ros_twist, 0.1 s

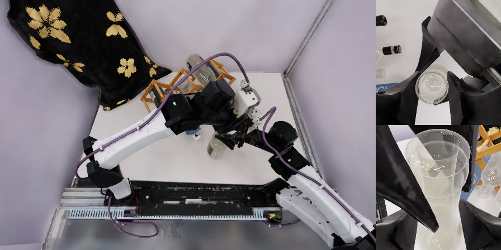R 199 -86 268, 44 90 -4, 90 -44 -3, 52. L 194 -111 328, 33 -72 -61, -92 -38 -6, 32. Camera -111 13 854, 49 3 -87, 1 -100 -3

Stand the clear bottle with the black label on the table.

right_twist: {linear: {x: -0.005, y: 0.007, z: -0.014}, angular: {x: -0.03, y: 0.06, z: 0.02}}
right_gripper: {position: 0.012}
left_twist: {linear: {x: 0.015, y: -0.021, z: 0.024}, angular: {x: -0.14, y: -0.08, z: 0.02}}
left_gripper: {position: 0.060}
